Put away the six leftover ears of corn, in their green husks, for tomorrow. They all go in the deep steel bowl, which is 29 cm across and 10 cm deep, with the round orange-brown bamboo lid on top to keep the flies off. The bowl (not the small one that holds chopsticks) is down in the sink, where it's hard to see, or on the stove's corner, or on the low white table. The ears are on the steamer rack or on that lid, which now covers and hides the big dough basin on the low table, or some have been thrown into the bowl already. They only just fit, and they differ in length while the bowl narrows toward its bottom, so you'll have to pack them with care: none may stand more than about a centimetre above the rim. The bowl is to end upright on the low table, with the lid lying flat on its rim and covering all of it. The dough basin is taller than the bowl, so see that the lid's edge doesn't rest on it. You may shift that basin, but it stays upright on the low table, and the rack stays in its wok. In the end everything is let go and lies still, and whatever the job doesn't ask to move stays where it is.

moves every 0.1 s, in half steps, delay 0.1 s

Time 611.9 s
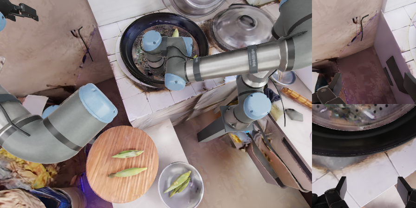C569 R506695361512599500597488479075 L364621391496587550600502505088

hold
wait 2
R510504518500504500500
R539518563499512498500
R581538623499522496500
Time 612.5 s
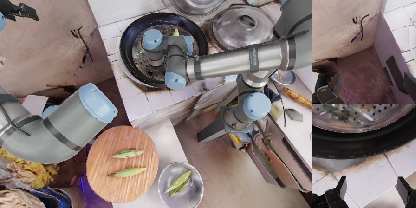C569 R507695364512599500597488477075 L364621391496587550600502505088

R627558668496530495500
R665568683496536495500
R689570671494538495500
R690564641495534497500
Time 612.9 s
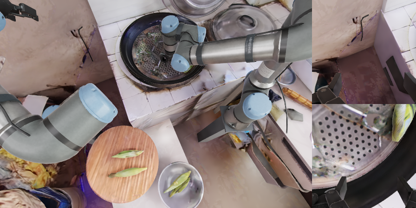C569 R531704392514599495590485460075 L364621391496587550600502505088

R665552603495528497500
R611534559497518499500
R552516524497510499500
R514506504
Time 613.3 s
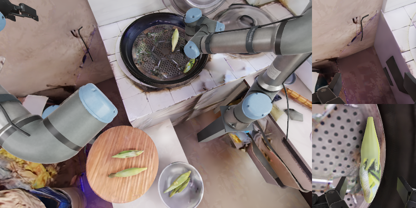C569 R557712409515599491583483446075 L364621391496587550600502505088

hold
hold
hold
R497512499500500500494
R497524497500500500494
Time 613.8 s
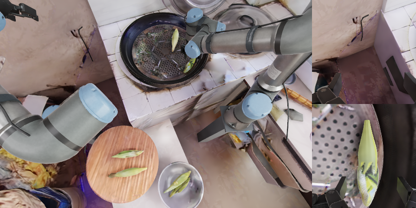C569 R558713410515598490582482446074 L364621391496587550600502505088

R496532495500500500490
R498530492500500500495
R498518494
R501514496
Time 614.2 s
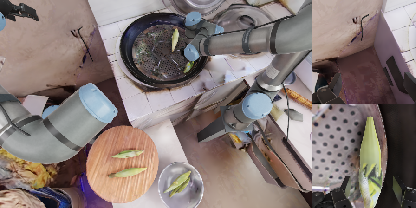C569 R557717409514598490582483446064 L364621391496587550600502505088

R501514497
R503516497
R503514497
R503512497
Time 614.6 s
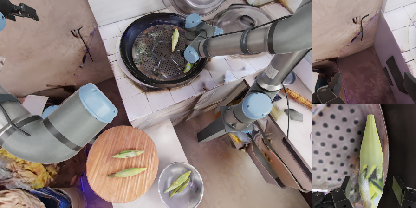C569 R557720409514598490582483446064 L364621391496587550600502505088

R501514497
R501514497
R503514497
R503512497
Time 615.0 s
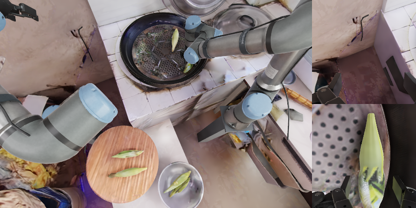C569 R558722408514598490582483446064 L364621391496587550600502505088

R503512497
R501512497
R501512497
R502510499
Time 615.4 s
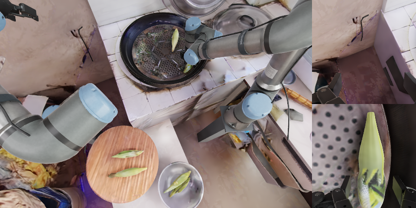C569 R558724408514598490582483446064 L364621391496587550600502505088

R502506499500500500460
R502502499500500500460
R501500497500500500460
R501500497500500500460
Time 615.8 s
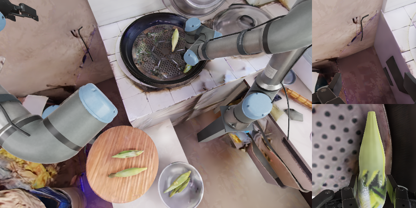C569 R558725408514598490582483446042 L364621391496587550600502505088

R501498497500500500462
R502498499500500500462
R500486500500500500462
R500476500
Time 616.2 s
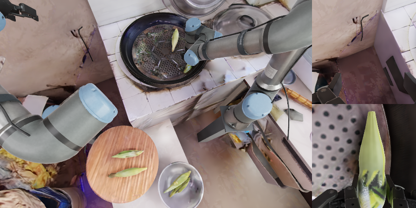C569 R558724408515598490582483446039 L364621391496587550600502505088

R498472501
R498484501
R497494503
hold
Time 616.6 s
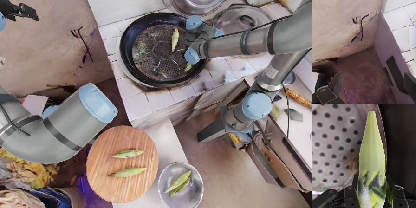C569 R558721408515598490582482446039 L364621391496587550600502505088

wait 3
R479482494500492500490
R431438474500474500490
R371378438501450502490
R336328401501434502490
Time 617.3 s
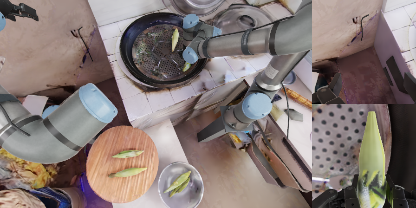C569 R551715405515598492587482454039 L364621391496587550600502505088

R343310376501428502490
R378324373501436502490
R428376405501456502490
R470440453501480502490
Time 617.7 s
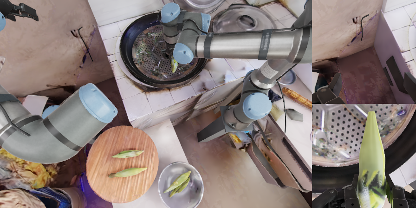C569 R526684384516599498598483492039 L364621391496587550600502505088

R494484489
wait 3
R494502495500496500490
R479512479500490500490
R454528454500480500490
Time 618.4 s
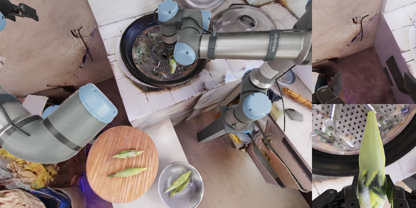C569 R523679380516599500599484499039 L364621391496587550600502505088

R430546426500468500490
R415560397500458500490
R405572366500448500490
R402584336500442500490
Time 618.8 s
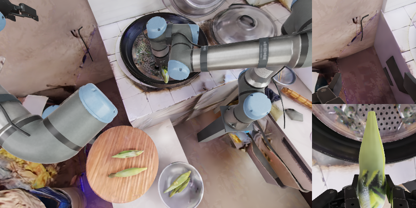C569 R511687366515599503597485519039 L364621391496587550600502505088

R405594308499434498490
R418604281501428497490
R438610257502422499490
R461616239500420500490
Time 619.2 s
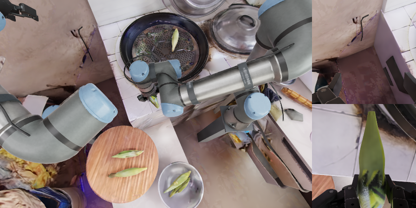C569 R494704331513599509581484557039 L364621391496587550600502505088

R492620230500418500490
R522622225499416498490
R556622228502414499490
R585620238502416499490
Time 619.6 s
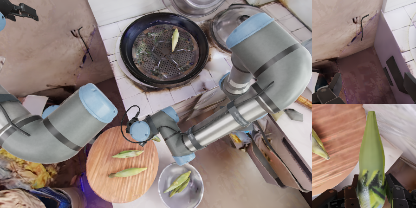C569 R493725283507599514542484589039 L364621391496587550600502505088

R612616257502418499490
R629610279502420499490
R644602305502424499490
R650596333502428499490
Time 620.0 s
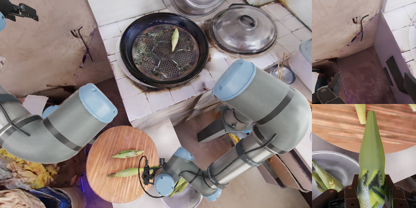C569 R513745239499599516493484598039 L364621391496587550600502505088

R649586362502436499490
R641576388502442499490
R626564414500452500490
R606552437500460500490
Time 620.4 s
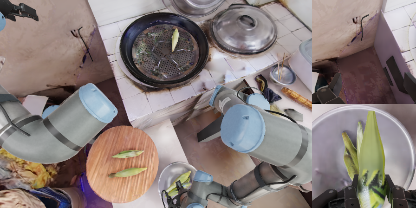C569 R539759214492599515455483588039 L364621391496587550600502505088

R579538458500470500490
R549524476503482501490
R522512491502492499490
R506506500
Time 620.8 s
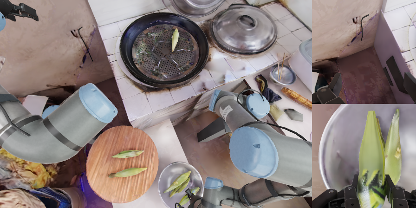C569 R552765207490599514441483579039 L364621391496587550600502505088

hold
hold
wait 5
R501526497
R501582496
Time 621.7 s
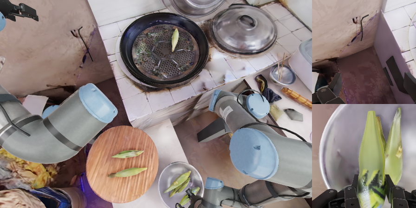C569 R552766207490599514440483578039 L364621391496587550600502505088

R501634497
R501628502
R501570504
R500520500
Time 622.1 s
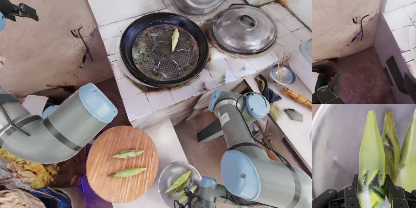C569 R552786207490598514440483578039 L364621391496587550600502505088

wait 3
R500504500
R500508500
R500512500
R502512499
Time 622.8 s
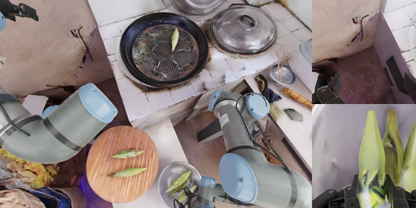C569 R552788207490599514440483578039 L364621391496587550600502505088

R502512499
R500512500
R499512498
R500512500
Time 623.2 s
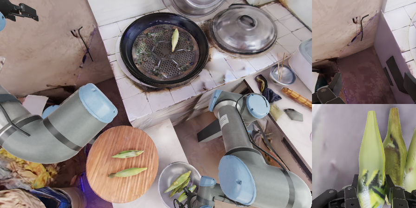C569 R553790207490599514440483578039 L364621391496587550600502505088

R500512500
R500512500
R499508498500500500514
R500504500500500500508
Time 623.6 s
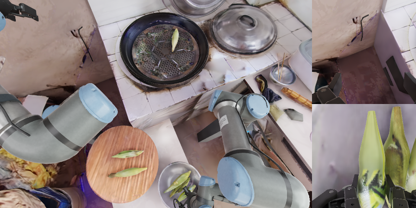C569 R553792207490599514440483578039 L364621391496587550600502505088

R500500500500500500508
hold
R502488499
R503476497
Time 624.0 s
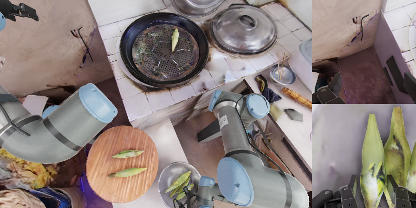C569 R553792207490599514440483578047 L364621391496587550600502505088

R505466496
R503474495
R501474497498500501528
R499470498498500501528
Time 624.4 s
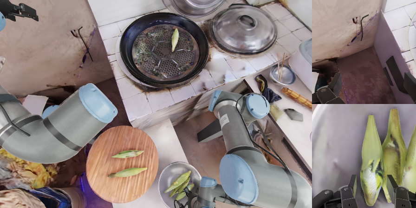C569 R553788206490598514440483578048 L364621391496587550600502505088

R500462500500500500526
R500462500500500500513
R500464500
R500476500
